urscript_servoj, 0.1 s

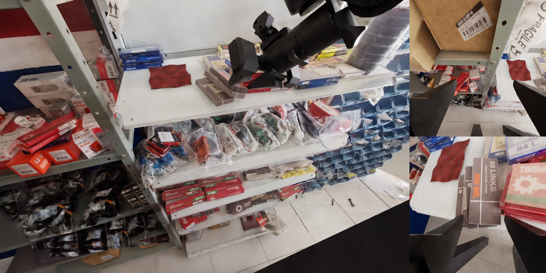R joints 26 102 50 4 -7 26, 376 -100 41, 54 41 -74, 17 -91 -38, 62. L joints 0 68 73 -44 1 -1, 348 309 292, 77 -1 -63, 0 -100 1, 86. Camera 46 79 232, 68 -17 -71, -25 -97 0
servoj([0.4554, 1.7772, 0.8642, 0.0745, -0.1280, 0.4462]) # right
rq_move(72) # right
servoj([0.0055, 1.1943, 1.2823, -0.7726, 0.0108, -0.0097]) # left
rq_move(0) # left

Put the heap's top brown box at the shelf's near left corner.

servoj([0.4608, 1.7960, 0.8601, 0.0972, -0.1176, 0.4574]) # right
rq_move(75) # right
